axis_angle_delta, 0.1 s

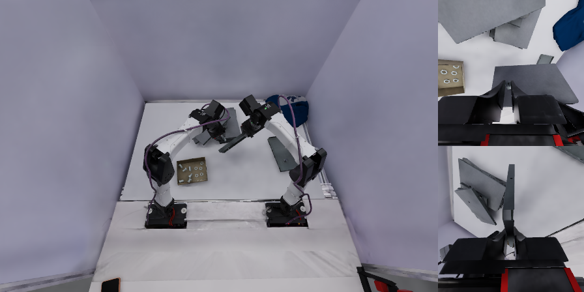R 329 -99 237, 40 -4 -92, -77 -56 -31, 12. L 344 19 193, 39 -26 -88, 40 -81 42, 15. Camera -167 40 969, 50 -1 -87, -1 -100 0

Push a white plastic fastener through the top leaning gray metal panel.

right position: 0.6 0.5 -0.2; rotation: -0.50 0.65 0.58 0.4; gripper: 0.0
left position: 1.0 -0.9 -1.9; rotation: -0.69 0.67 0.27 2.2; gripper: 0.0
